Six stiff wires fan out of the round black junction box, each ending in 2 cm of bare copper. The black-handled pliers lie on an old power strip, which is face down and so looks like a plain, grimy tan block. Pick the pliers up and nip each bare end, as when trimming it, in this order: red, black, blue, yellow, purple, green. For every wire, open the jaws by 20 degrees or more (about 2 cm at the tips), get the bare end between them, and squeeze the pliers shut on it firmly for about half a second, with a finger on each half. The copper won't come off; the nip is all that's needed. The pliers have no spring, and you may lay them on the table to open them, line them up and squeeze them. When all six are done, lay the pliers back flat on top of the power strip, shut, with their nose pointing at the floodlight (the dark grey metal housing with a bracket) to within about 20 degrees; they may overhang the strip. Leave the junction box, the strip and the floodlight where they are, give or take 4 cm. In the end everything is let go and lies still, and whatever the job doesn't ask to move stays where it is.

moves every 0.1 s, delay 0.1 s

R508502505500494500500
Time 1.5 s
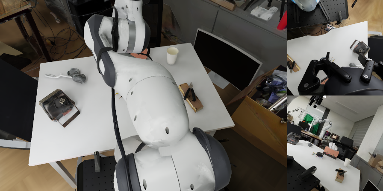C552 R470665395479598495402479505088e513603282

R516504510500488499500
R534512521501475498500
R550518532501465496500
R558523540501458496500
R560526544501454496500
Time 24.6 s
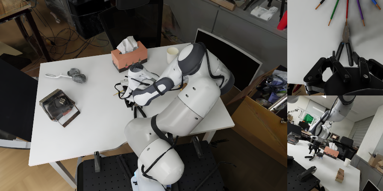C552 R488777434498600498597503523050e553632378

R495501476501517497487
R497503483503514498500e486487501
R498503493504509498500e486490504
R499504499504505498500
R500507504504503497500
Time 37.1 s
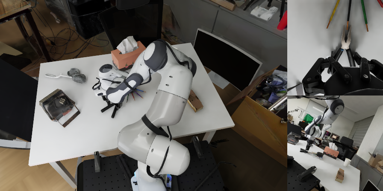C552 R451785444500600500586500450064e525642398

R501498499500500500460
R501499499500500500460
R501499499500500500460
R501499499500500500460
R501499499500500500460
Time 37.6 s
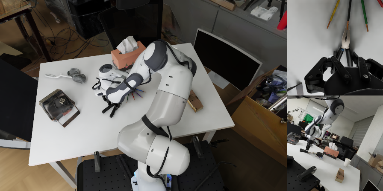C552 R451785444500600500586500450053e525642398

R501499499
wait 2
R500498499500500500518
R500497499500500500518
R500488499500500500518
R501479499500500499512
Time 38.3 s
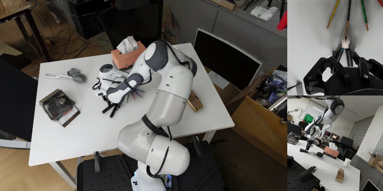C552 R451784444499600500586501450067e526642397

R503473499
R505470499
R499477494499505497482
R491485490499511497482
R484494485498516496469
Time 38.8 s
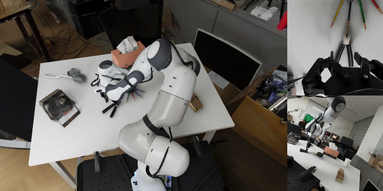C552 R448777444497600501585503448057e527638395

R478500483498520496479
R480503486499518496487
R484505490499515496500e471493503
R492506495500511496500
R497506500500508496500
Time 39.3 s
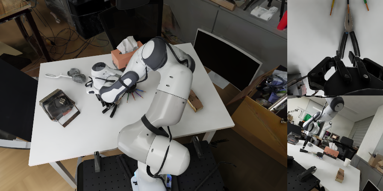C552 R440778437497600499576501435036e522638396

R500507506501506497500
R500509509501505497500
R500513510501504498500
R498517510501504498500
R499516507501504498500
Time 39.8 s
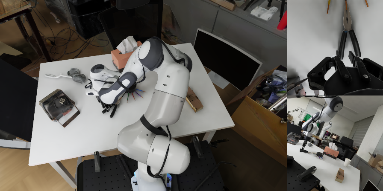C552 R441780437499600499574500433036e520638397

R500514505501503499500
R499511505501503499500
R499508506501503499500
R498507506501503499500
R497506506502503499500
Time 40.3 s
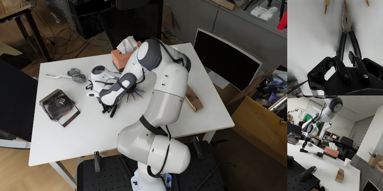C552 R442782437499600498574500433036e518639398

R497506506502503499500
R498506506501503499500
R498505506
R498504505
R498502503
hold
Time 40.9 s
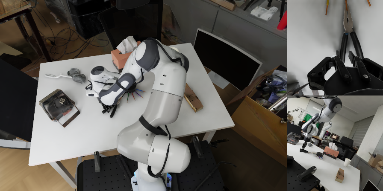C552 R441784439500600500572500431036e517640398

hold
hold
hold
R501500499500500500483
R502500499500500500483
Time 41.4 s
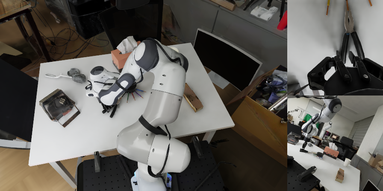C552 R441784439500600500572500431035e516640398

R502500499500500500466
R501500499500500500476
R499500502501506501480
R496500505502512502480
R493500512502523502480
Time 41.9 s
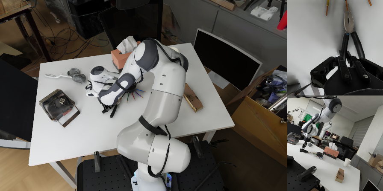C552 R440784439499600500569501427019e516640398

R491500517502531501490
R491501519501532500490
R491502518500530499490
R493502513499520499490
R496501508499512499490
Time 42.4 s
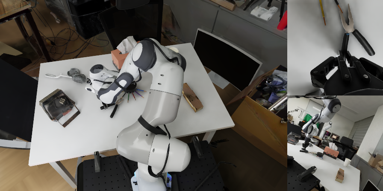C552 R438783445498600503540504408019e514640399

R498493503497506499490
R500484501496503498490
R501477500496502498490e498484493
R501471500497500498490
R507460500498505498490
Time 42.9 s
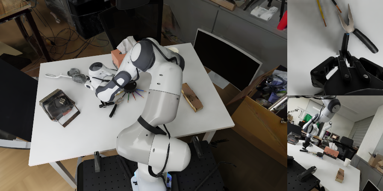C552 R436781446497600501534502406019e514639398

R514451499498511497490
R529451498498527497490
R541455496498542497490
R550465494498552496490
R552473493498557497490
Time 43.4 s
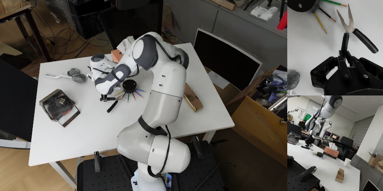C552 R443769450498600501499501400019e516631393

R550480493499560498490
R549486494499561498490e493464473
R548488495499561498490e489466475
R547489496499561498490
R546488497500561497490
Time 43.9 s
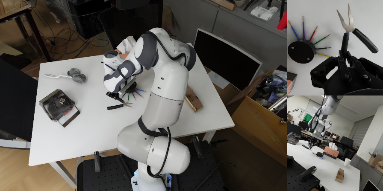C552 R458767450498600500435498424019e518623388

R544488497500561497490
R544488497500561498490
R543488496500561498490
R543489496499562498490
R543489496499562498490
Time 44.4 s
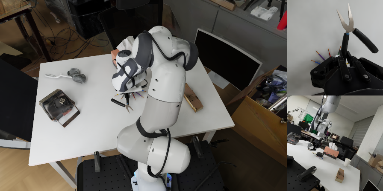C552 R477766452499600500400499500019e517617383

R542489496499562499490
R542490496499561499490
R541490496499561499490e485484486
R541491496499561499490e485486487
R539492496499561499490
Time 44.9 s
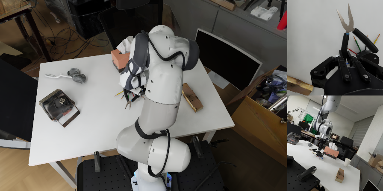C552 R494766454499600501429499571019e516615381

R538492496499562499490
R538495496499562500490
R539497496499562500490
R539502496499561500490
R538505497499561500490
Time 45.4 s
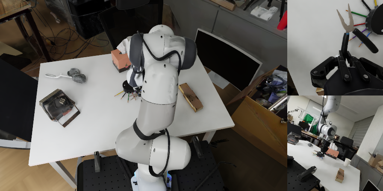C552 R510767456501600501500499600019e514614381

R536512498499561501490
R535520500499561501490
R527532501499550501490
R519541502499539501490
R508539503499523502490
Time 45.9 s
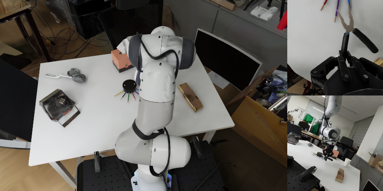C552 R524773455501600501563498577019e513617384

R501534503499513502490
R498521503499507501490e494517514
R497510503499504501490e493509508
R496503502
R496500502
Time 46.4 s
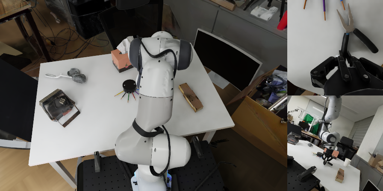C552 R525781456501600501571499570019e513624389

R497500500
R498500499
R498500498
R498500498
R499500498
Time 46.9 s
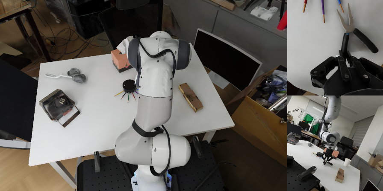C552 R525781456501600501572499569019e512624389

R499500498
hold
hold
hold
hold
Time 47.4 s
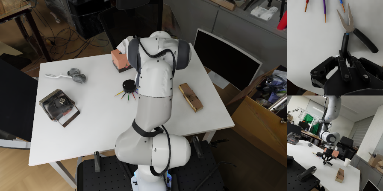C552 R524781456500600500572500570019e512624390

hold
R503506503
R507512507
R506511505
R504508503
R502504501
hold
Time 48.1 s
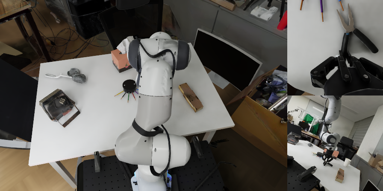C552 R526784457501600499572500570019e512626391

hold
hold
R501500500501499501516
R501500500501499501516
R501492500501500501516
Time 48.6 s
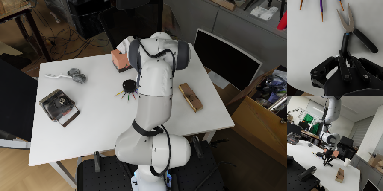C552 R526784457501600499571500570023e512626391

R499484499501500501509
R497477498
R496471497
R493476500499493501519
R491482504499486501519
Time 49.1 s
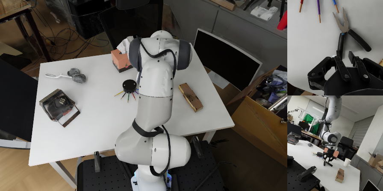C552 R527779459501600501571499571036e513624389

R489491509498479500535
R489497514498475500525
R490501518499473499532
R491505521499473499522
R494509518499477499513
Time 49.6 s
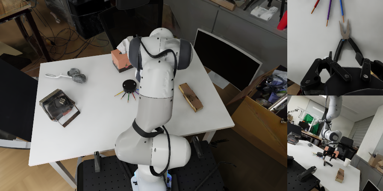C552 R523775464500600501551499586080e513623388

R496512514498482500500
R497520510498488500500
R497526507499493499500
R498529505499496499500
R498529504
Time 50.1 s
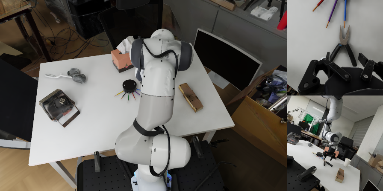C552 R521779469499600500535500594088e514627391

R500522502
R501516500
R501510500
R501506501
R501504501
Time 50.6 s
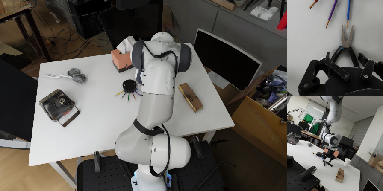C552 R521784468499600499535502594088e515631394

R501504501
R501504501
R501504501
R500504501
R499504500
R499503500
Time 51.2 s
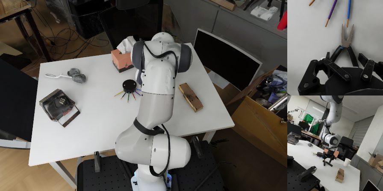C552 R522785469500600500532500595088e515631394

hold
hold
hold
hold
hold
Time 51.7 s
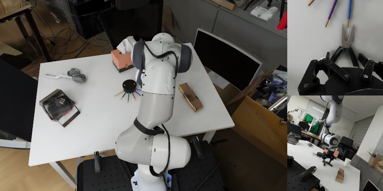C552 R521785469500600500533500594088e515632394

hold
hold
R500499500500500500487
R500499499500500500487
R500499499500500500478
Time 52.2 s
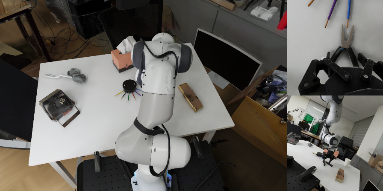C552 R521785469500600500533500594081e515632394

R500499499500500500488
R500498499500500500460
R500498499499500500460
R500498499499500500460
R500498498499500500460
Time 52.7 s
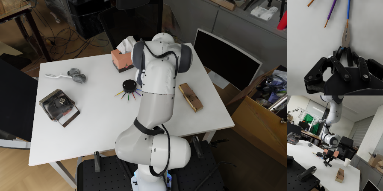C552 R521785469500600500533500594054e515632394

R500498498499500500460
R500498498499500500460
R500498498
R500498498
R500498498
R500498498
R500497499500500500517
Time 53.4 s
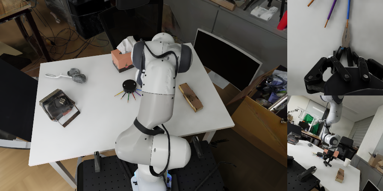C552 R521785469500600500533500594054e515632394

R500497500500500500517
R500487500500500500517
R500478500500500500511
R500473499
R500472498
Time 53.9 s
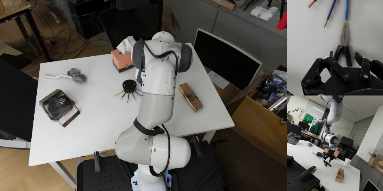C552 R522782469500600499533501594071e515630393

R507481498501495500481
R514491499501490501482
R522500500500485501469
R528506502500481501479
R525509504500483501487
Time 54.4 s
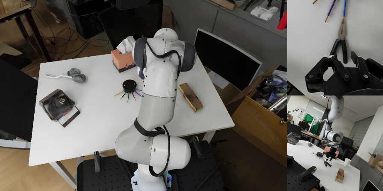C552 R527775469501600499524501597039e518626390

R518512507501486501500
R509514508501490501500
R503516508501493501500
R500520509501495501500
R499522509501496501500
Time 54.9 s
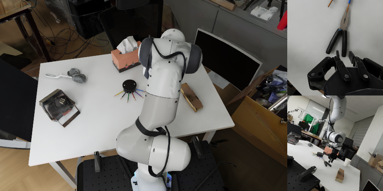C552 R533775469501600499515501599036e522626390

R499526510501496501500
R500528511501497501500
R498526509501497501500
R496522506502497500500
R496517506502497500500
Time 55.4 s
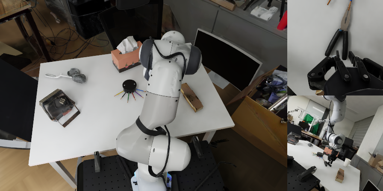C552 R533780469500600498515502599036e522630392

R497513507503497500500
R497511508503497500500
R498511508503497500500
R498511508503497500500
R498511508503497500500
R498510507502498500500
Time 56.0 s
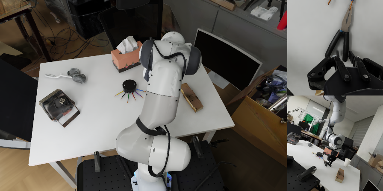C552 R532782470500600499513501599036e523631393

R499508505
R500505504
R501501503
R501499501
R501498500
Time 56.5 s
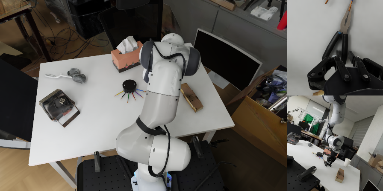C552 R532784471500600500512500599036e523633394

R501498499
R501499498
R501499498
R501499498
R500499498
R500499498
R499498498
R500499498500499500483
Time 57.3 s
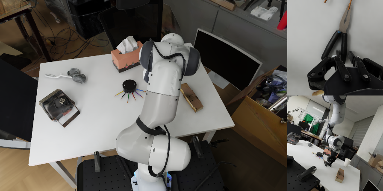C552 R532784472500600500512500599036e523633394

R500499498500497500483
R500499498500497500466
R500499498500498500476
R500499503501492500480
R499499507503486500480
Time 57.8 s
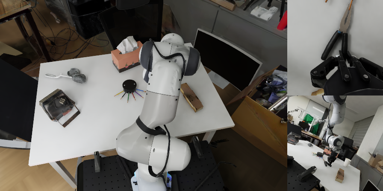C552 R532784472500600500510500600019e523633394

R498499515503476500480
R496499522503468501490
R494500525502467501490
R495501524501469502490
R498502518500479501490
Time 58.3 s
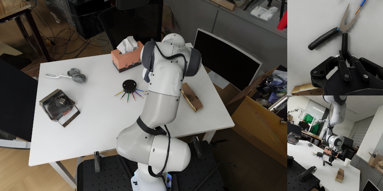C552 R530783476500600502474498597019e524634394

R500501513500488501490
R501492509498495500490
R500483507497497500490
R500476506497498500490
R501472505
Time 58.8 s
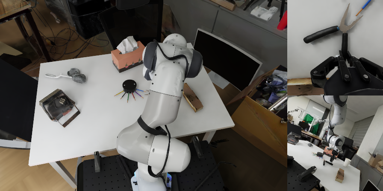C552 R530782479500600501465499594019e525635394

R496462500499493500490
R492455496499488500490
R477455487499472500490
R466459479499458500490
R456469473499448500490
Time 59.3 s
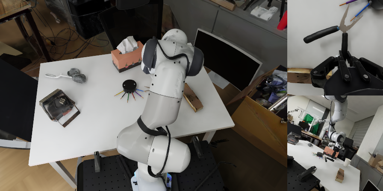C552 R526771481500600501450499587019e524629391

R453477470499443500490e495472480
R454484469499441499490e495477484
R455488471499440499490
R455490473500440499490
R455491475501440499490
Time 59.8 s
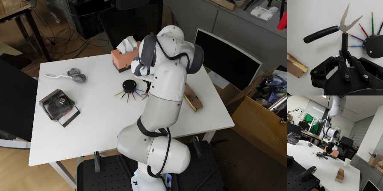C552 R505766471499600499403500525019e522622386

R456491476501440500490
R456491477502440500490
R456491479502440500490
R457490480502440500490
R456490480502440500490
